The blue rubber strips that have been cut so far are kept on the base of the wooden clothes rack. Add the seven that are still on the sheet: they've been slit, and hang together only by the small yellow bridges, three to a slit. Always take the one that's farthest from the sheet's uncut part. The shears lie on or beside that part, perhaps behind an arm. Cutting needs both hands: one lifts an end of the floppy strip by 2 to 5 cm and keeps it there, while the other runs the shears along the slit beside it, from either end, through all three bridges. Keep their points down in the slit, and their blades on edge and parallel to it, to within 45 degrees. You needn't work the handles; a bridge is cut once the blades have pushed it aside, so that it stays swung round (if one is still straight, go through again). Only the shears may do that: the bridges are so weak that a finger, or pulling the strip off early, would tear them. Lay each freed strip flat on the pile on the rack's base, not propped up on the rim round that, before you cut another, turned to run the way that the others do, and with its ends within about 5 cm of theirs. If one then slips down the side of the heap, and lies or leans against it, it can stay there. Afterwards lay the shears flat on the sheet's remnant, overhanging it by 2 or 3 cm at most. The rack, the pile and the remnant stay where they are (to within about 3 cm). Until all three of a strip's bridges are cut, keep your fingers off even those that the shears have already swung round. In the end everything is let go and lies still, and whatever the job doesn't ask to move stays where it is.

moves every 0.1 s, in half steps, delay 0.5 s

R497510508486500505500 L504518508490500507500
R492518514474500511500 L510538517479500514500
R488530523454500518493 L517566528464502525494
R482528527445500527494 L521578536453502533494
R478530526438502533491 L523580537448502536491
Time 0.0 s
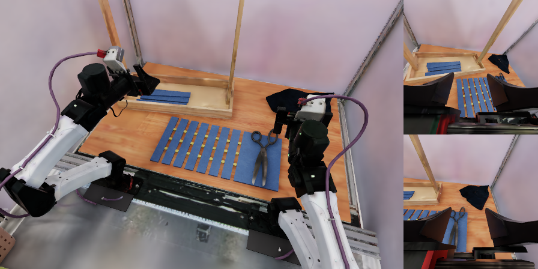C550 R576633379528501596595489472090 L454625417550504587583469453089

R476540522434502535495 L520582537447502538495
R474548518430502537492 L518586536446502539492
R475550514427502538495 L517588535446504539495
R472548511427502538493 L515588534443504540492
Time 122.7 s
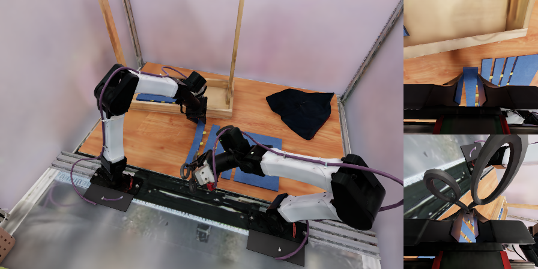C550 R490675355413549496457430557025 L500696431538586533591470472036

R494488508505496504490
R496490502
R496490502
R502492507
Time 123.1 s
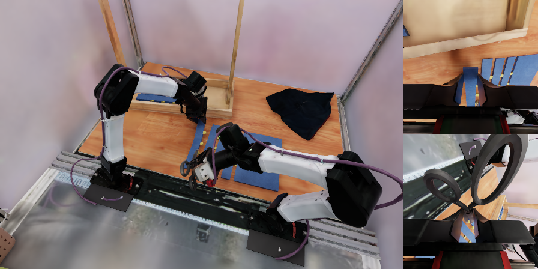C550 R490676358413549496457430558025 L500696431538586533591470472036

R504494511
R509494514
R510498513
R511504508
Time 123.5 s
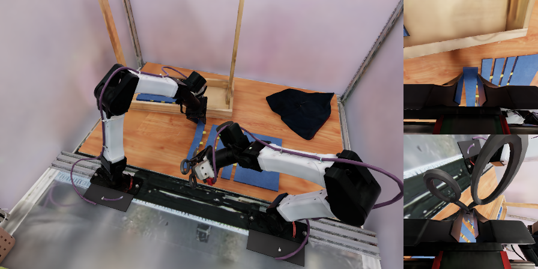C550 R490675359413549496458430557025 L500696431538586533591470472036

R513510502494498498490
R511514498492498497490
R509514492491498496490
R507514488491496496490
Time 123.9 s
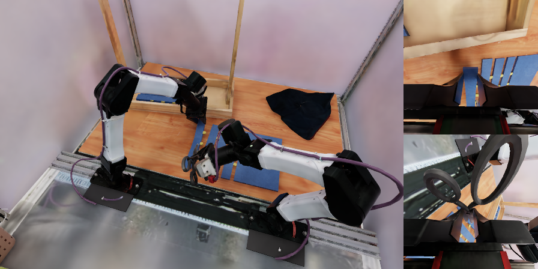C550 R490674362412548497459427555025 L500696431538586533591470472036

R505512486491496496490
R505512486491498496490
R504512488491498496490
R504512488491498496490
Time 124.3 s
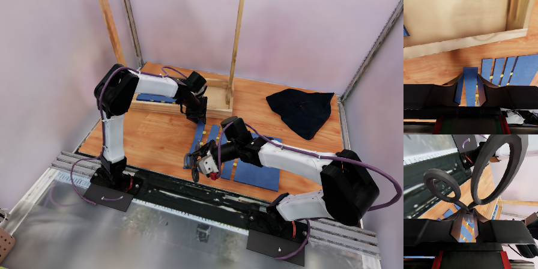C550 R492673365412547499460426554025 L500696431538586533591470472036

R504510488492498497490
R503508490494500498490
R502504494
R501502496
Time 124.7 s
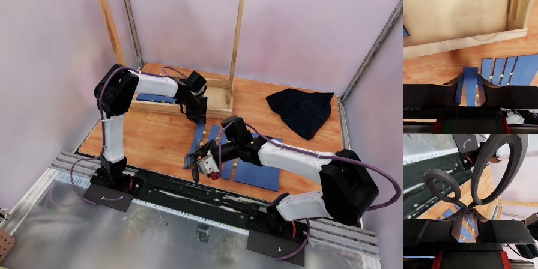C550 R492673364412547498459426553025 L500696431538586533591470472036

hold
R502504504
R502508511
R502506511
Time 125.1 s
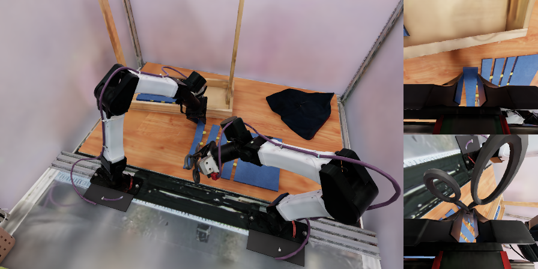C550 R492674363413548496458428555025 L500696431538586533591470472036

R500506510
R498502506
R496498505
R497494510
R500492517
R500492517
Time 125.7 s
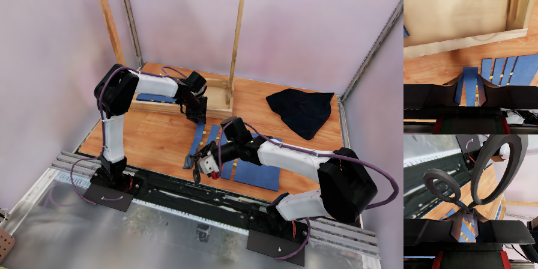C550 R493675364413549496458429556025 L500696431538586533591470472036

R499492512
R498496503
hold
R497496508
R495494514
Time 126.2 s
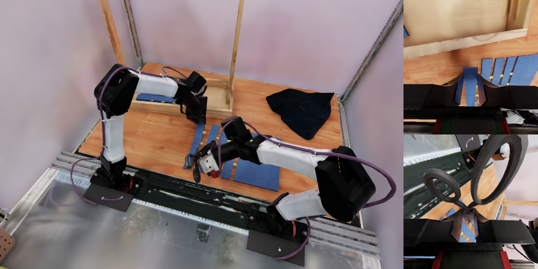C550 R493675365413549496458429557025 L500696431538586533591470472036

R496494512
R498494509
R499494504
R498494503
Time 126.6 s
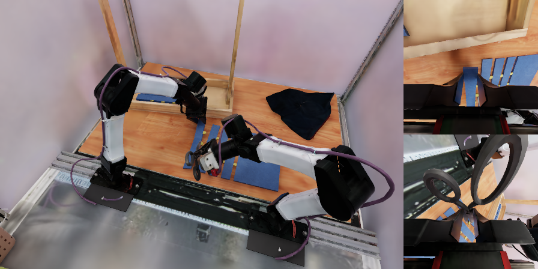C550 R493675366413548497459429557025 L500696431538586533591470472036

R498494509
R498494516
R497492520
R498492523
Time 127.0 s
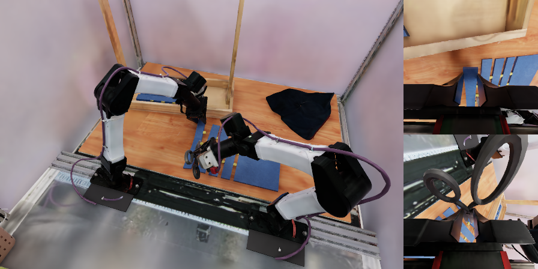C550 R492675368413549496458430557025 L501696431538586533591470472036

R499492522
R499490522506498502490
R498490519508498503490
R498490516508498503490
R497490510508498503490
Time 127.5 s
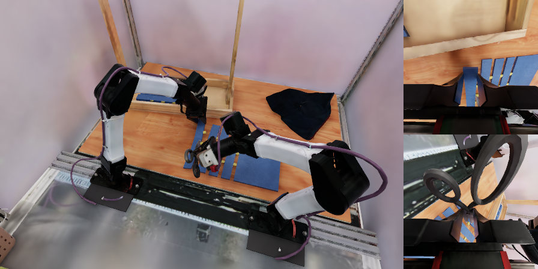C550 R492675369413549495458431558025 L501696431539586533591470472036

R497490508508498503490
R499488514508498503490
R503486520508498503490
R505486524508498503490
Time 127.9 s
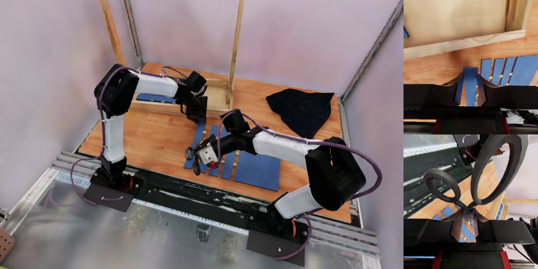C550 R493675371413549495458431559025 L501696431539586533591470472036

R505486524509498502490
R506488519507498500490
R506490515
R506498505
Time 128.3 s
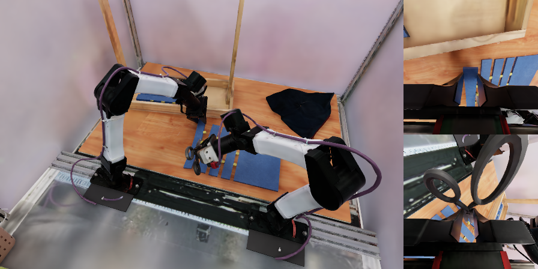C550 R493675371413549495458431559025 L501696431539586533591470472036

R506508495494498498490
R504512488491498498490
R504512485491498498490
R502512487491498498490
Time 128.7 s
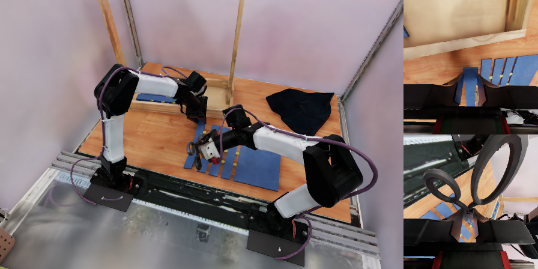C550 R494672376412548498459428555025 L501696431539586533591470472036

R502512487491498498490
R501510488493498500490
R502508491494498498490
R502506494
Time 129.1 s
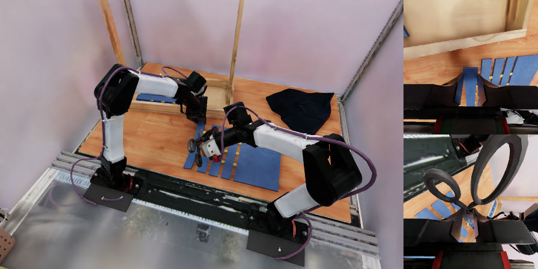C550 R494671378412548498459427554025 L501696431538586533591470472036

R502506494
hold
hold
hold
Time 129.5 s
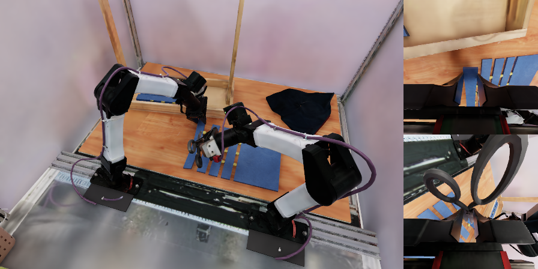C550 R494672377412548497458428555025 L500696431538586533591470472036

R505500506
R509500514
R509500514
R506500512
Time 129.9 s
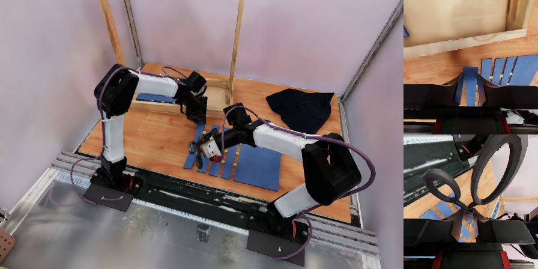C550 R495673376413549496458429556025 L500696431538586533591470472036

R499494504
R497492500
R498488509
R499486514
R499488514
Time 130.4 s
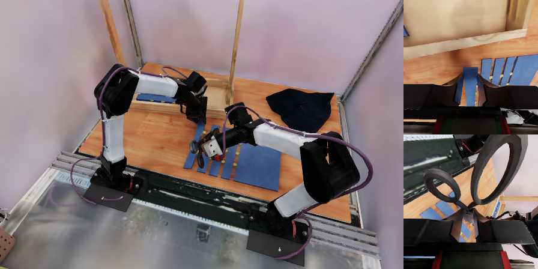C550 R496674377413549496458430557025 L500696431538586533591470472036

R500492510
hold
hold
hold
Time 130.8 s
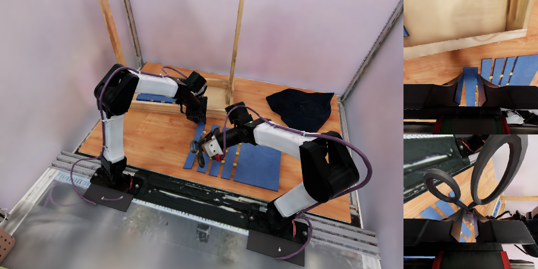C550 R496673378413549496457429557025 L500696431538586533591470472036

hold
R497494508
R496490515
R498492513
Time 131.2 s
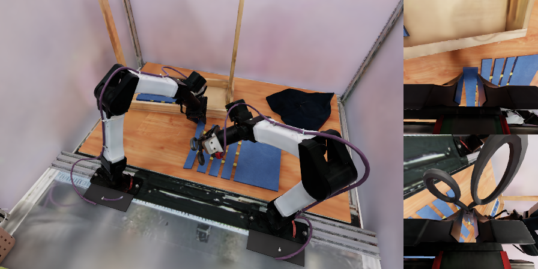C550 R496672379413549496458429556025 L500696431538586533591470472036

R498494509
R499496504
R500498503
R499498504
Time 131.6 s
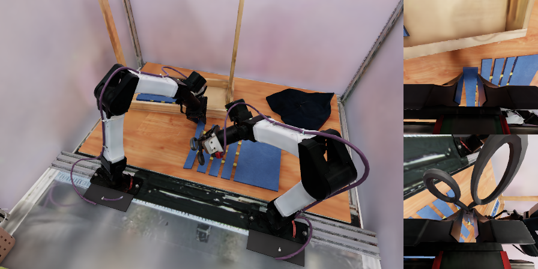C550 R496672380413549495457429556025 L500696431538586533591470472036

R499498504
R500496510
R499494514
R499494514
R499494512
R499494514
R498492519
R500492523
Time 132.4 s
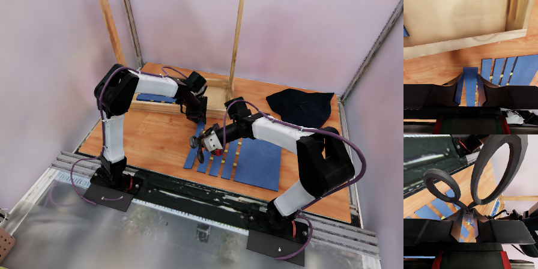C550 R496671381413549495457430557025 L500696431538586533591470472036

R501492526506502502490
R500492520509500502490
R499492514507500500490
R498492509506500502490
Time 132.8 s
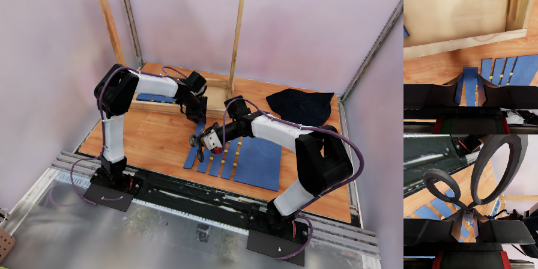C550 R496671382413549494457431558025 L500696431538586533591470472036

R498492509506500502490
R500492513506500502490
R501492518506500502490
R512478511506500502490
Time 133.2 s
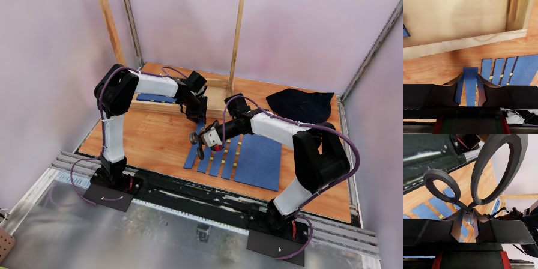C550 R496671384413549495458431559025 L500696431538586533591470472036

R518464499506498502490
R533468479506498502490
R542476464
R545486453
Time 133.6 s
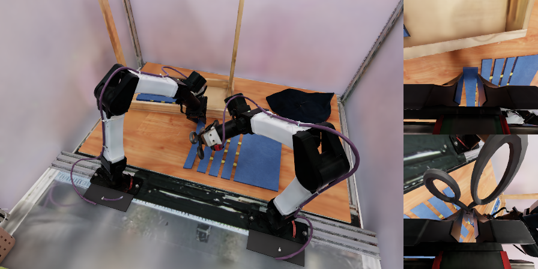C550 R496671384413549495458431559025 L500696431538586533591470472036

R543498449
R530516450490496500490
R524530448486494499490
R523530450484496498490
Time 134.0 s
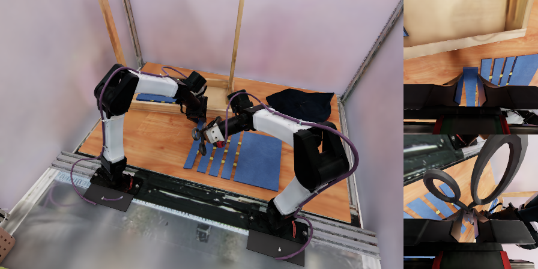C550 R499668387413549498458429556025 L501696431539586533591470472036

R523526452486496499490
R523522452486498499490
R521520451487496500490
R520522450487496500490
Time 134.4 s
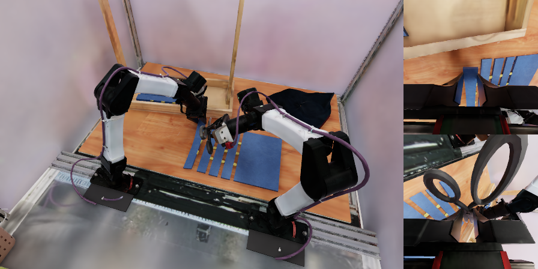C550 R504664386412548501459425552025 L501696431539586533591470472036

R517522450487496500490
R512524454484498501490
R509522457484498501490
R505520459484498501490
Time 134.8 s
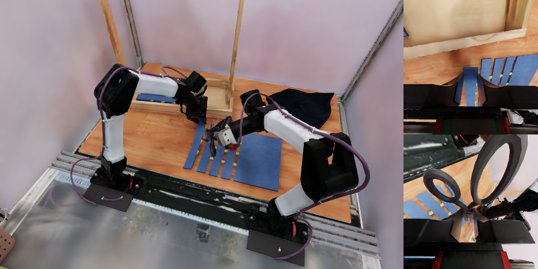C550 R507665384413549500459426553025 L501696431539586533591470472036

R506520462484498501490
R504520461484498501490
R504520461484498501490
R503518465484498501490
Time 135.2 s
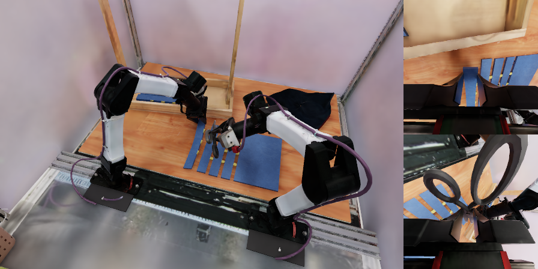C550 R509665383413549500458425552025 L501696431539586533591470472036

R502512477489498502490
R500506490494500501490
R500502497
hold
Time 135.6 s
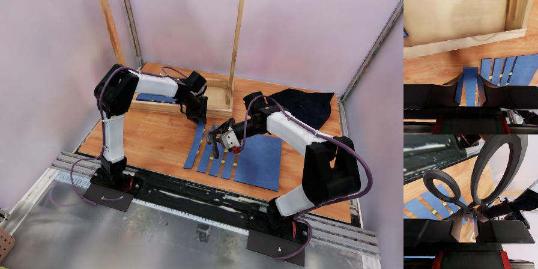C550 R509666382413549499458426552025 L501696431539586533591470472036

hold
hold
L484476498500506507490
L470454497500514513490
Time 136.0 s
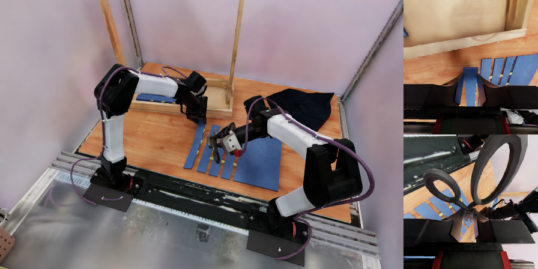C550 R509668378413548496458429556025 L501696431539586533591470472036

R498498496 L449414502506524525490
R496496489500500497490 L433378510512532531490
R495496484 L424350521523540540490
R492496481 L420338530531544543490
R491502478499500494490 L416342532536546549490
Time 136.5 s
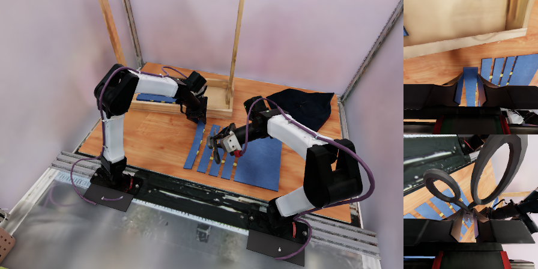C550 R509668378413548496458429556025 L500696430538587532591471472036

R491504478499500492490 L410352530534546555490
R492506477500502490490 L405358531534546558490
R492508474500502490490 L405360534535546561490
R493514472500504487490 L401382539531546565490
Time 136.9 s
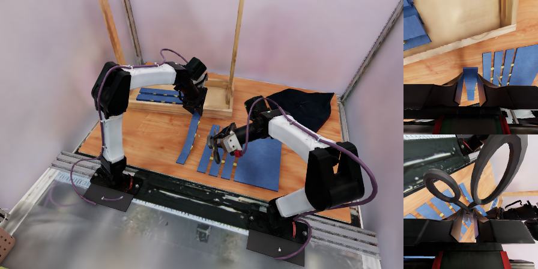C550 R509666377412548497459428556025 L496680433532589531589483458036

R494516475501506486490 L399402545526546572490
R496516479504508485490 L393440550519544579490
R498516483505510484490 L388466556512542584490
R498514486505512486490 L386490560504540588490
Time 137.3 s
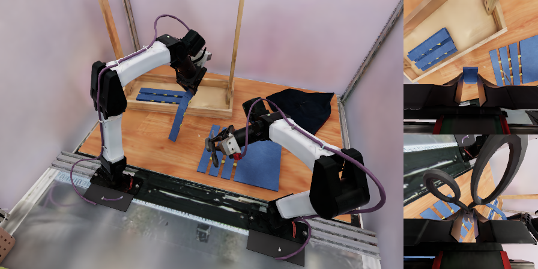C550 R507665372412547494458429556025 L489655439526586543578507438036

R496512489505512486490 L387498565503538587490
R497512490506514489490 L390498568503538587490
R496512492506514489490 L391496566503538587490
R495510494507514490490 L394496568504540585490
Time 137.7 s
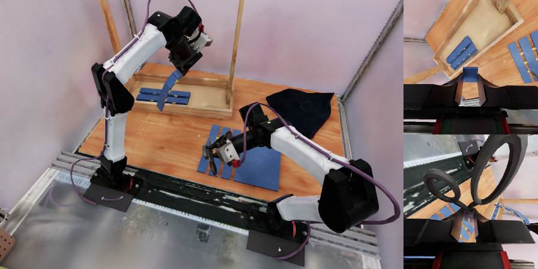C550 R505665364413548491456431557025 L480638447515584553559535427036

R494510495510516490490 L396504572502538584490
R494508505510516493490 L413552557493530567490
R496508512510518493490 L432574541490520547490
R496504519512518494490 L460592527490514527490
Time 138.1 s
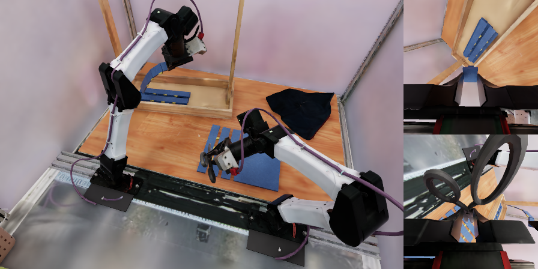C550 R504665357414549490455433559025 L467638456495585553529552420036

R493504522512518494490 L483594522490512513490
R493502520514518495490 L529574529496512495490
R492500521514518498490 L568562533497514480490
R493498530515518496490 L595562536494516471490
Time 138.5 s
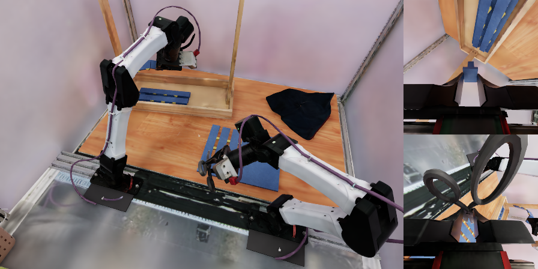C550 R503665350414550488454435560025 L454647464475584549496550413036

R494496538517518498490 L613574536491518468490
R494496545517516498490 L611578535489520464490
R494496545517516498490 L604576538490520460490
R495496544518514499490 L585578540488520459490
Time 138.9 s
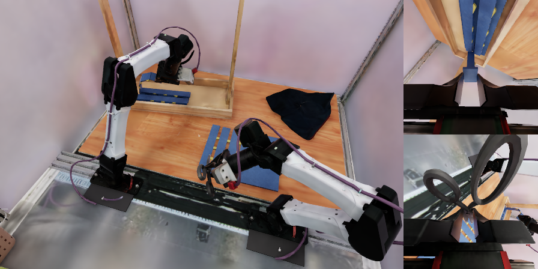C550 R503666346415551489454436562025 L453663466473586543488541410036

R495496544518514499490 L575578543489520457490
R495496541517514498490 L557574545486518465490
R495498536514512498490 L542568544484514471490
R497500528510510497490 L533560542484510478490
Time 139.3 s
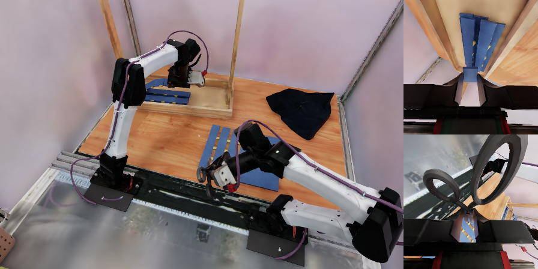C550 R503667345415551489454437563025 L467675470489592539488537408036

R498498519507506498490 L529554534483508482490
R500498510 L518534519487508490490
R500498503 L508518503489506494490
R500496500 L498506493491506498490
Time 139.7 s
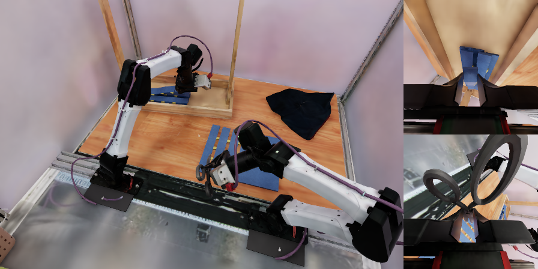C550 R502666347414551494456434562025 L477687475507595531487532406036

R500496497 L496504495494504498490
R500494497 L495504496496504499490
R500496497 L495506496
R498496499 L494506498
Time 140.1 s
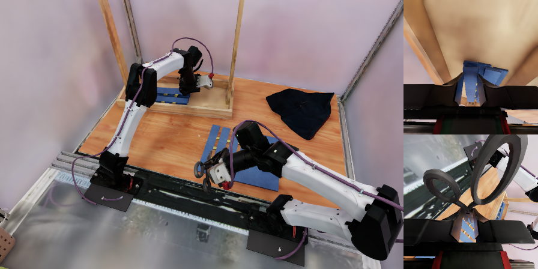C550 R502667350415552499458433561025 L481695480515595526488528405036

R500496497 L494504498
R500496497 L496504499
R500496497 L496504499
R498496499 L497504498
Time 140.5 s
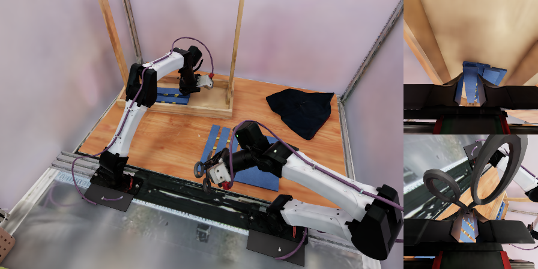C550 R502667350415553499458433561025 L482695480517596524486526404036

R500496500
R500496500
R500496500
R500496500
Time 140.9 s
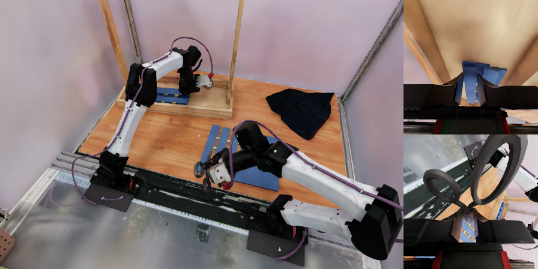C550 R502667350415553499458433561025 L481695480517596523486525404036

R500496500
R500496497 L498502499499498502514
R500496500 L499500502500498500509
R500496500 L499500502500498500508
R498496499
R498494499
R498494499
R498496499 L499474492
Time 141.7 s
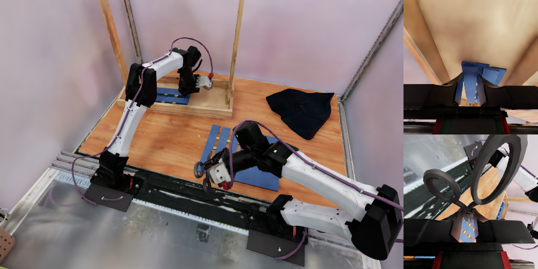C550 R502667350415553499458433561025 L481696480517596522485525404041

L497446480
L497408458500494500500
L501368441500488497500
L517370420500466493505
